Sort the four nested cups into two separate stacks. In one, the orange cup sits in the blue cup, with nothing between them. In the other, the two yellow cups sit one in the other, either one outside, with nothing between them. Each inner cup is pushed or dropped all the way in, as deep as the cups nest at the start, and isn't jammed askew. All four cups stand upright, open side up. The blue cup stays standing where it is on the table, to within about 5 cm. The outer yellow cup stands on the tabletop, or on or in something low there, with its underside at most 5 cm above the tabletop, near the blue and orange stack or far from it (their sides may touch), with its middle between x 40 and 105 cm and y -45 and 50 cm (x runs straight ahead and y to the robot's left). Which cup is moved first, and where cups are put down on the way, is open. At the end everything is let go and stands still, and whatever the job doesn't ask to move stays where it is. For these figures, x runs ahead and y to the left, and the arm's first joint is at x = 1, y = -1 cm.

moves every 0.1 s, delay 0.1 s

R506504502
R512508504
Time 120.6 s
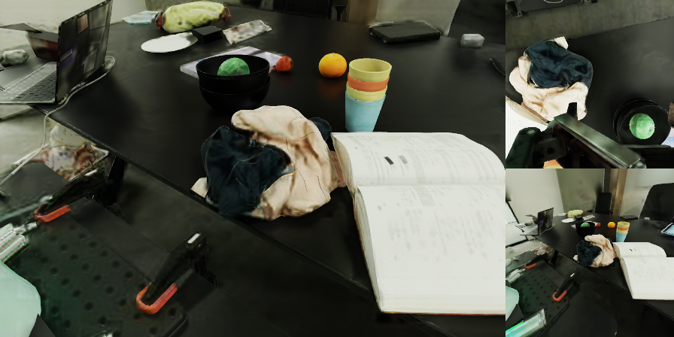C536 R472497379491599508436488576085e413413275

R525516508499501499500
R538523512
R552531516498501498500
R562536519497501498500
R570540524496500498500
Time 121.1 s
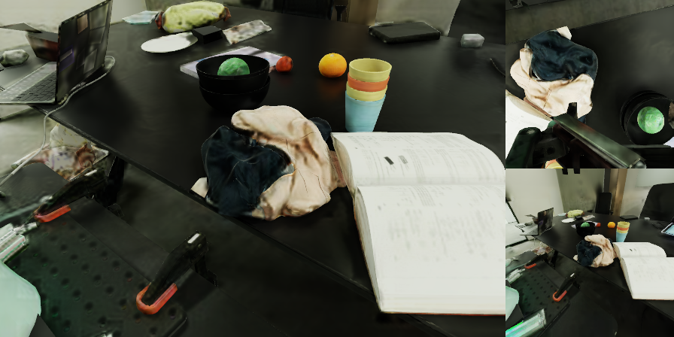C536 R481504381493599508438489578085e418412281

R575542527496498498500
R578544529496497498500
R580544530496497498500
R580545530496496498500
R580544531497496498500
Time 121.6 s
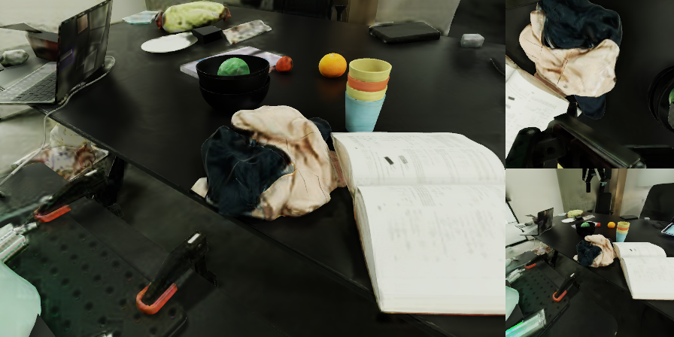C536 R505520388495600505438493578085e436411300

R580544531497495497500
R580544531497494497500
R574540528497494497500
R568536526497494497500
R556528522498495497500
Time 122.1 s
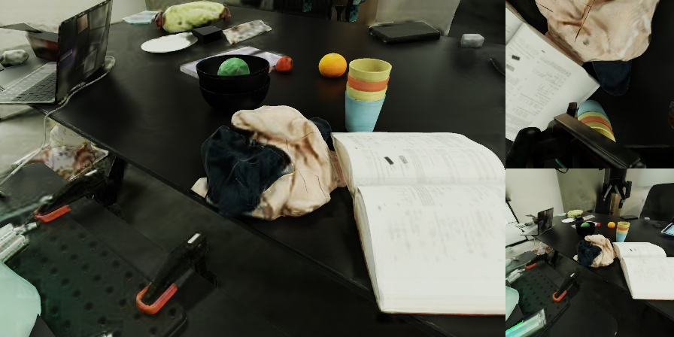C536 R530536397497600502435497576085e455420317

R547521519499496498500
R535513514499496498500
R528507510499497498500
R520502506499497498500
R514499503499498498500
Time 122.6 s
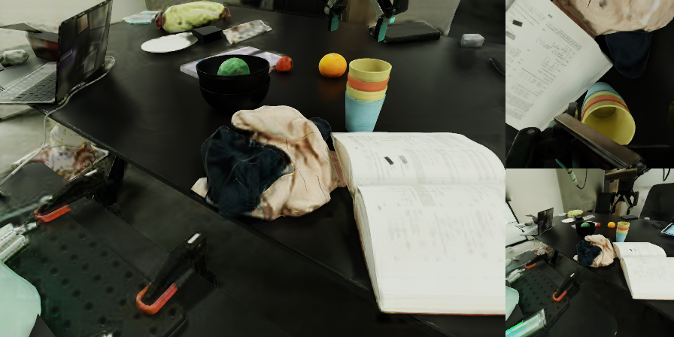C536 R542544402498600501433498574085e465428325

R511498501
R509498500
R510498501
R510499502
R509499501
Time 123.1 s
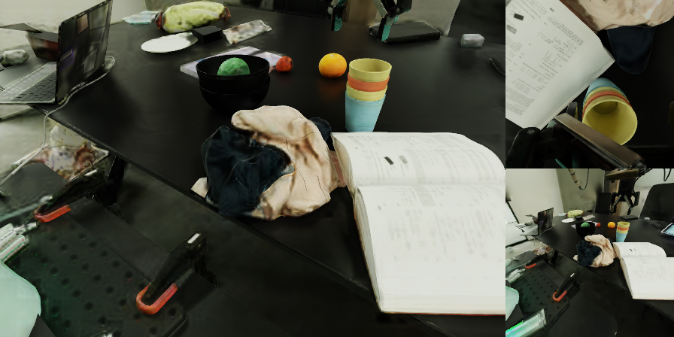C536 R544544402499600501432499574085e466428326

R507500501
R506500500
R505499499
R505499499
R504499499
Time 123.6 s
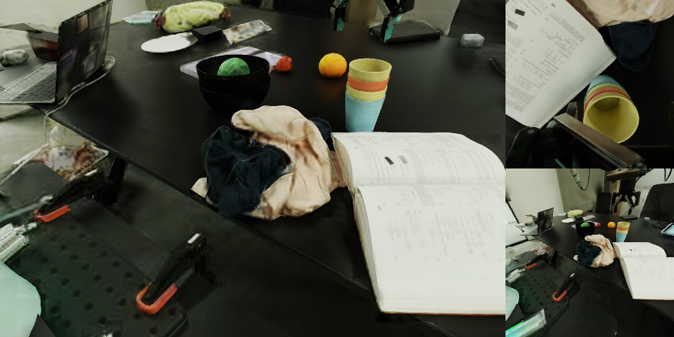C536 R545544403500600501432500573085e466429326

R502499499
hold
hold
hold
hold
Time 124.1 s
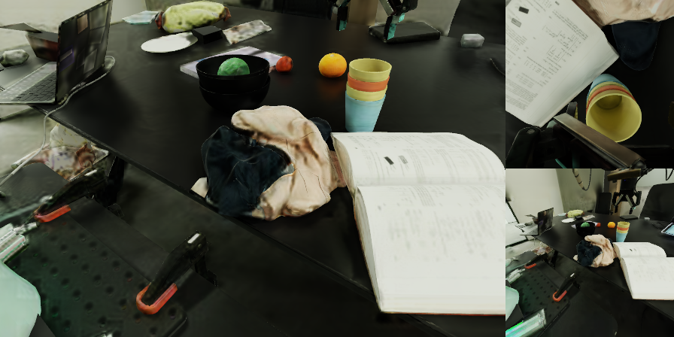C536 R546544403500600500431500573085e467430327

hold
R501507503
R504514505
R507526510
R510536514
R511540515
R511541514
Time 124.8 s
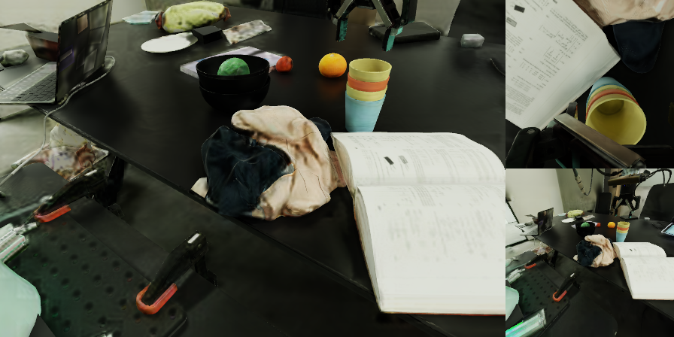C536 R547550404499600498431500573085e469433329

R510536514
R510531513
R513521516
R516512519
R516505519
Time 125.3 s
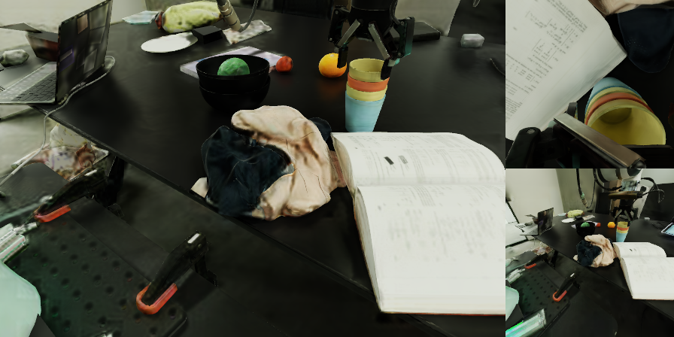C536 R550563406498600498431500573085e475440334

R514502517
R509501512
R504500508
R501500505
R500499504
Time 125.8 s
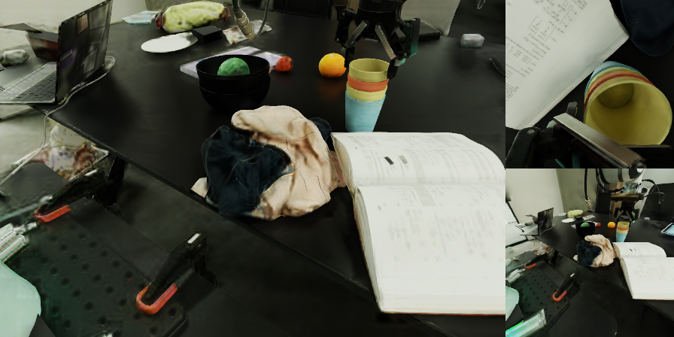C536 R554564410500600500431500573085e477444336

R500500504
R501500505
R501500504
R500501503
R499501503
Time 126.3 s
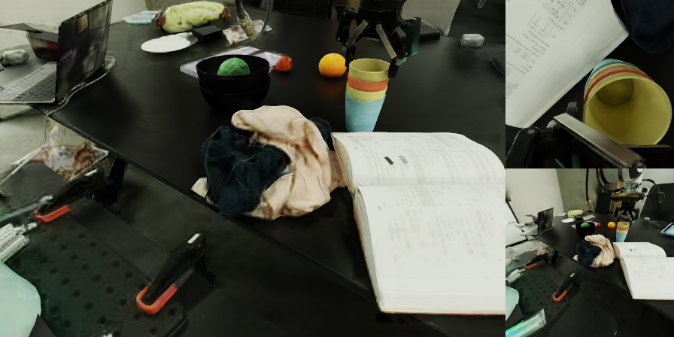C536 R554564411500600500431500573085e477445337

R499500502
R499500502
hold
hold
hold
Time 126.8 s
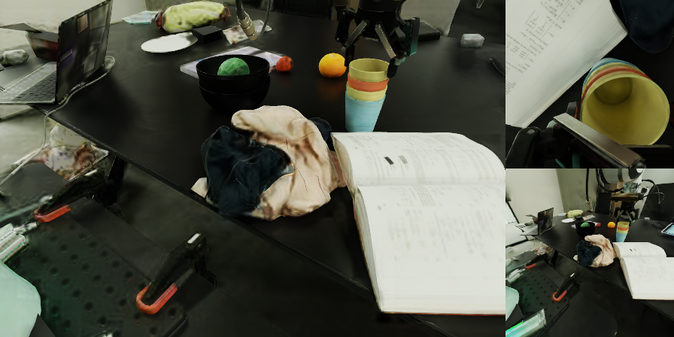C536 R554564412500600500431500572085e477445337

hold
R500500500500500500460
R500500500500500500460
R500500500500500500460
R500500500500500500460
R495494494500500500460
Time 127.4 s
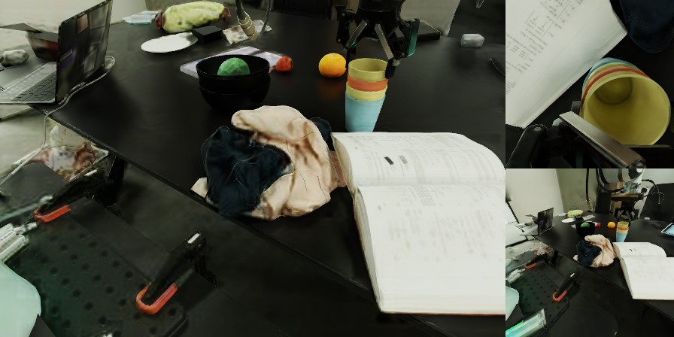C536 R554564412500600500431500572078e477445337

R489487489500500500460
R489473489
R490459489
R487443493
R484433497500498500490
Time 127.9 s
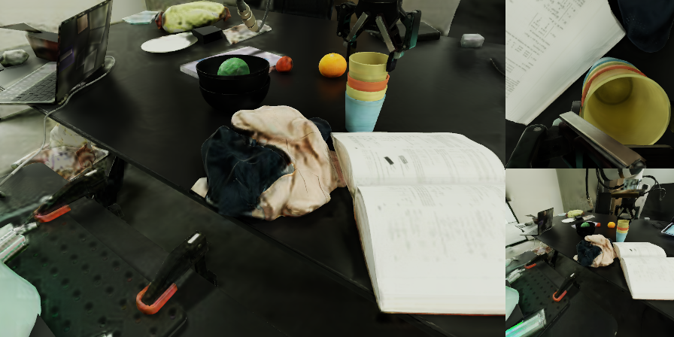C536 R554559411500600500431500572077e475442336

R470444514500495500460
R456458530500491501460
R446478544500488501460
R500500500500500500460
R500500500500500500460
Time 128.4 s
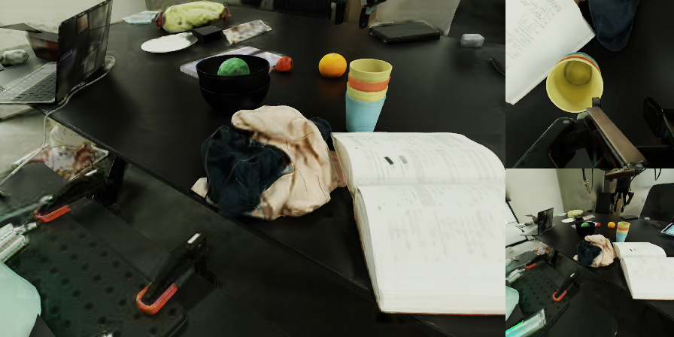C536 R543542420500600500426500567039e469436334

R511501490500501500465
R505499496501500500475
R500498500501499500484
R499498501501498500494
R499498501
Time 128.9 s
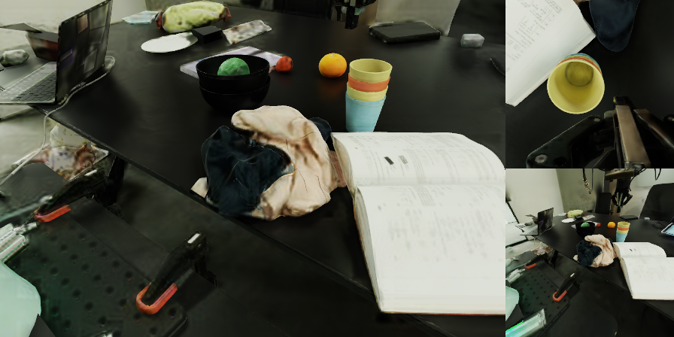C536 R545542419500600500427500569000e469436334

R499498501
R502503498501499500540
R505507496501500500540
R510516490501501500540
R515525486501502500540
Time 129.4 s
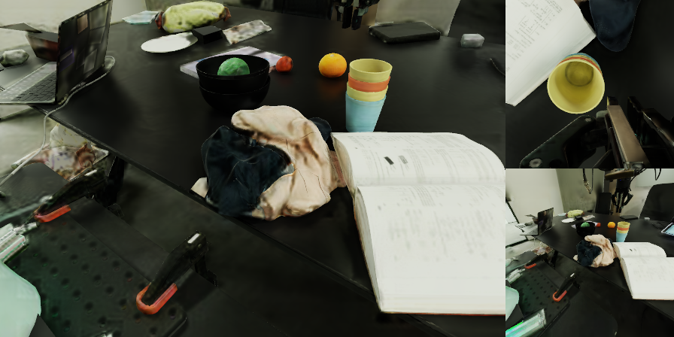C536 R545542418500600500427500568017e469436334

R519532483501502500540
R521536481501503500540
R518532483501502500540
R515527486502502500536
R510518491502501499527
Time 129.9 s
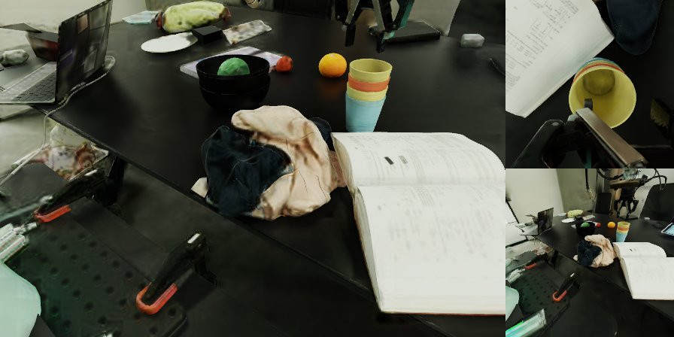C536 R551552412499600499429500571062e473440334

R507512494502501499518
R503507496502501499510
R501504497
R501503498
R501503497
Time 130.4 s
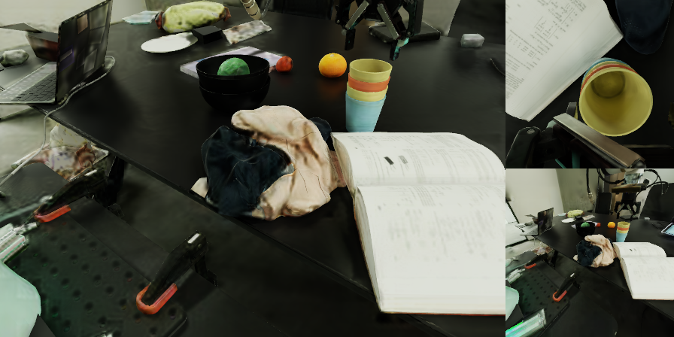C536 R553556411499600499430500571085e475441335

R502503498
R502503499
hold
hold
hold
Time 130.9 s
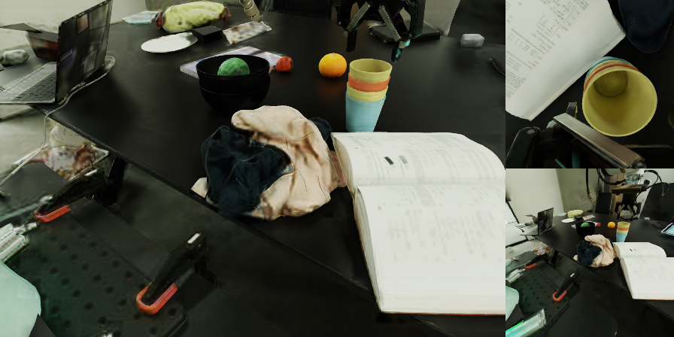C536 R554556410500600500430500572085e475441335

hold
hold
hold
hold
hold
hold
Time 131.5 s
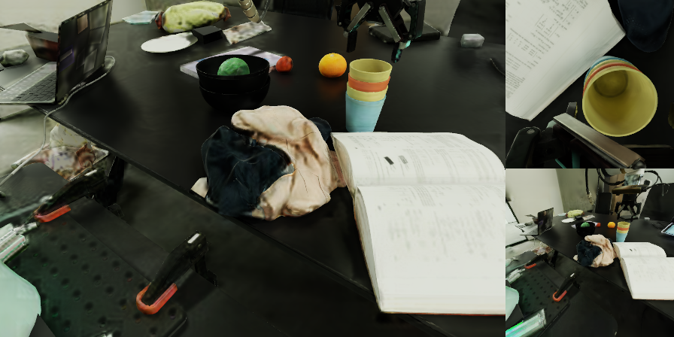C536 R554556411500600500430500572085e475441335

hold
R499507500
R499513500
R499518500
R499521501
R499517501
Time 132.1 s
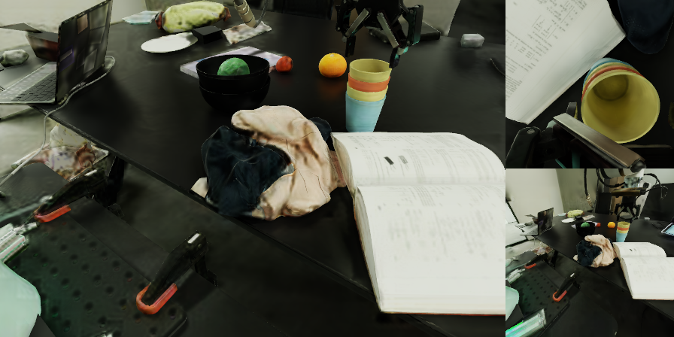C536 R553560410500600501430499572085e476442335

R500513501
R500507501
R500503502
hold
hold
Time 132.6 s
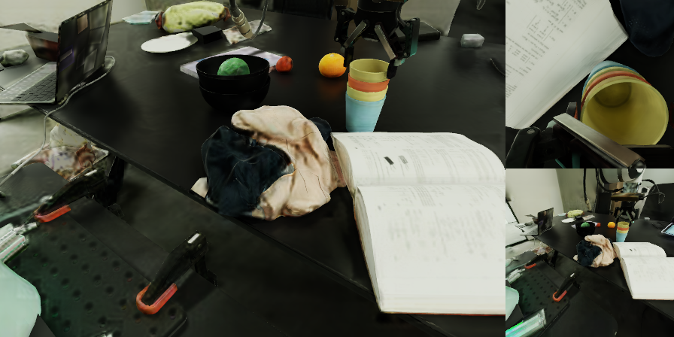C536 R553564410500600501430499572085e477444336

R501500502
R502500503
R502500503
R502500503
R502500503
R502500503
R502500503
R502501503
R501501503
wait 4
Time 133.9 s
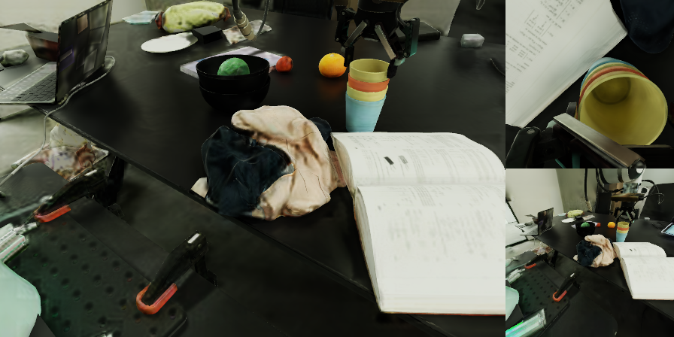C536 R554564411500600501430499572085e477444336

R500499498
R500499498
R500499498
R499499498
R499499498
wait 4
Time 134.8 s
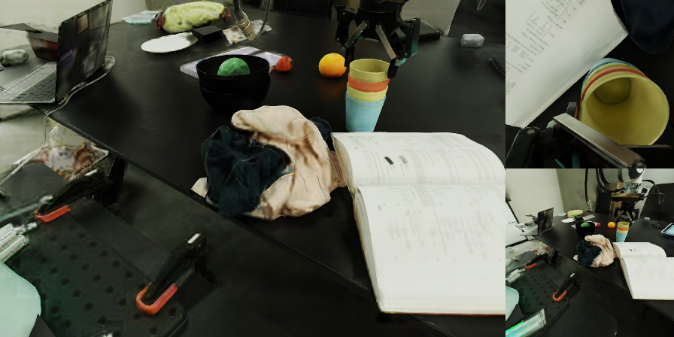C536 R554564411500600501430499572085e477445336

R499499500499501500460
R499500500499501500460
R500500500500501500460
R500500500500501500460
R495493495500501500460
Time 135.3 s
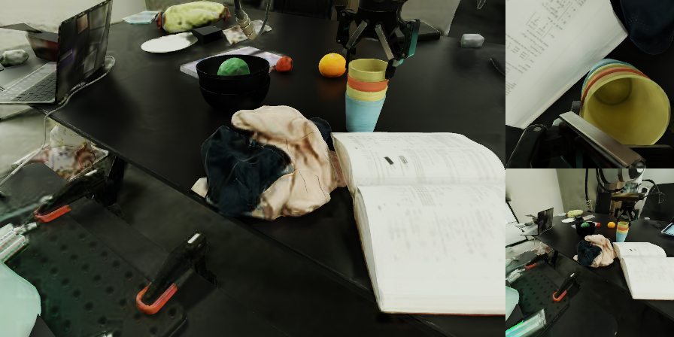C536 R554564411500600500430500572078e477444336

R489487490500500500460
R489473489
R489460489
R487445494
R485436498500498500490
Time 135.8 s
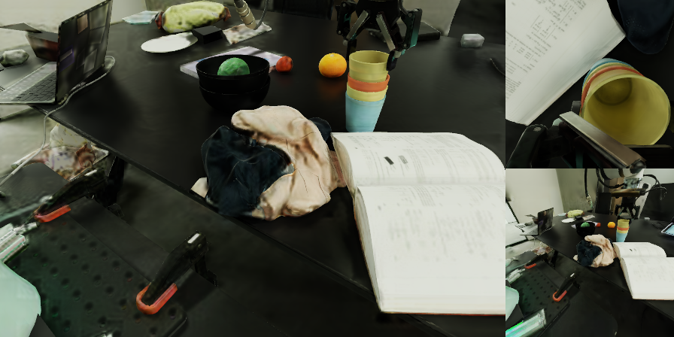C536 R553558411500600500431500572078e475442335

R471447515500495500490
R458461532500491500490
R448481546500489500490
R444494553500487500490
R452515550499488500490
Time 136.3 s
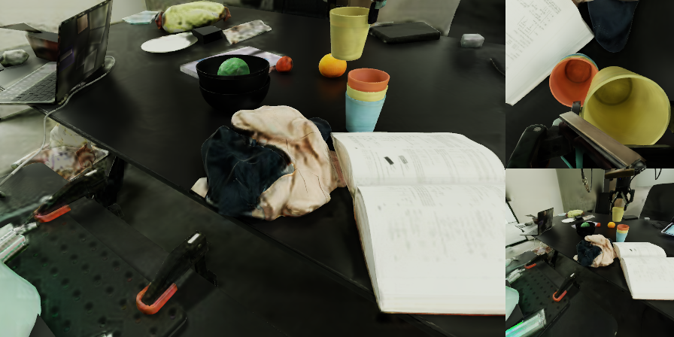C536 R541541421499600501425499566078e468435334

R462530546499489499490
R483553531499493499490
R499570521499496498490
R510575513
R514573511
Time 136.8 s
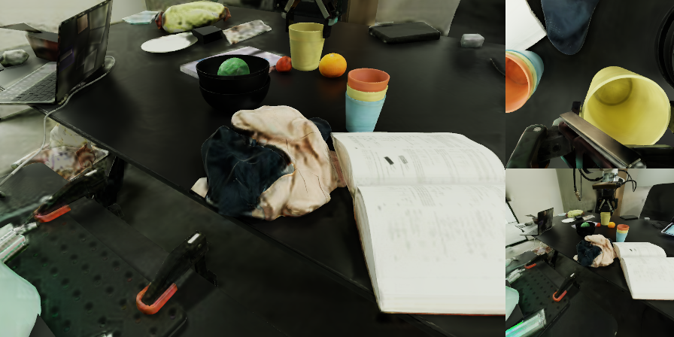C536 R527554433497600499419498558078e467441342

R513559510
R513546510502499497490
R512531509502499497490
R511522508502499497490
R510515507502499497490
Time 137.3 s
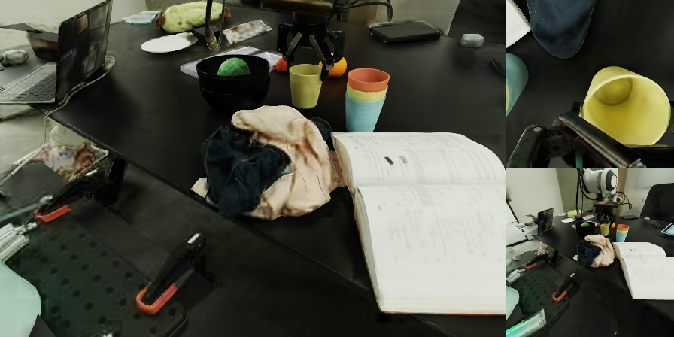C536 R528574435497600499418498558078e471452348

R510511506502499497490
R509507505501499497490
R509504504501499497490
R508503504501499497490
R508503503
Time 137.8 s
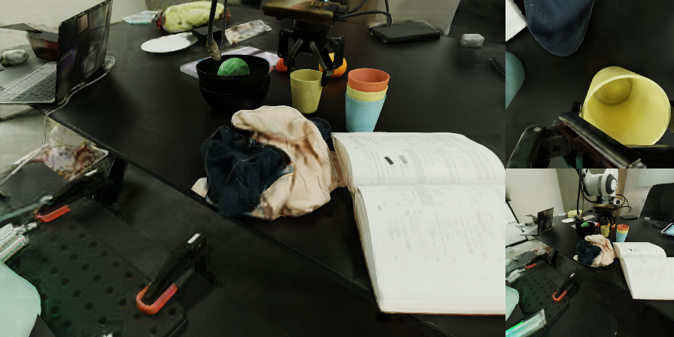C536 R528577436497600499418498558078e472454349

R508503504
R508503505
R505503504
R504502503
R503502502
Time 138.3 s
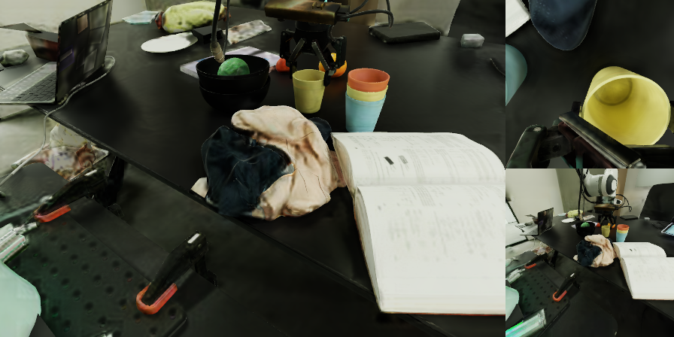C536 R530578436499600499418500557078e472455349

R503501502
R503501502
R502501501
hold
hold
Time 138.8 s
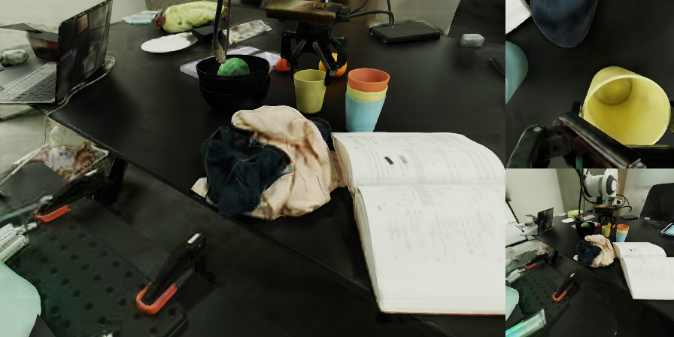C536 R531578437500600499418500557078e472456349

hold
hold
R498500501
hold
hold
hold
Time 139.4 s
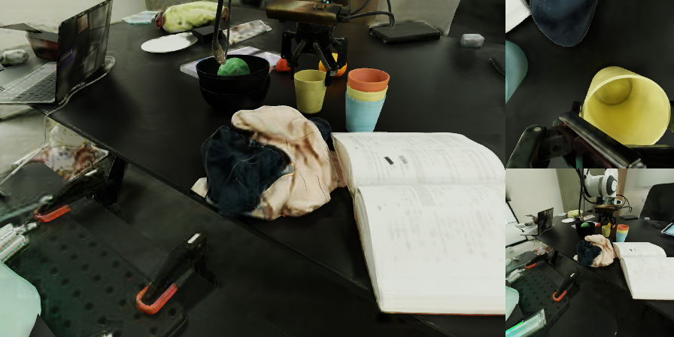C536 R531578437500600500418500557078e473456349

hold
hold
R500500500500500500514
R500500500500500500507
R500500500500500500507
hold
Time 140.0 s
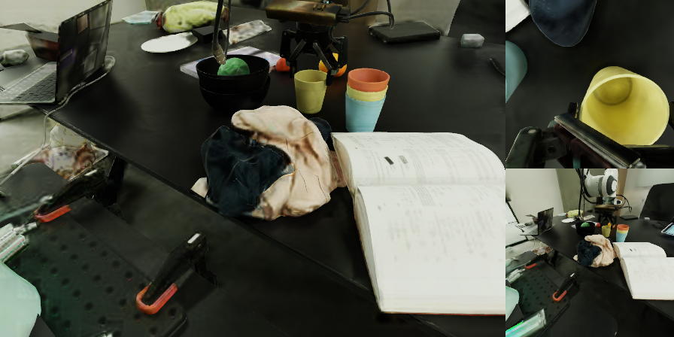C536 R531578437500600500418500557084e473456349

R498494496
R496488493
R495475493
R495461492
R497445488500501501500
R497434481
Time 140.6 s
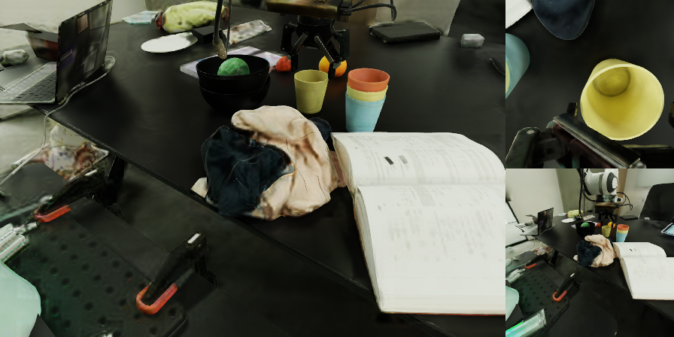C536 R532573438501600502418500557085e472453348

R508440462498505502500
R517451444498508502500
R526471430498511503500
R531486422498513503500
R528500431498512504500
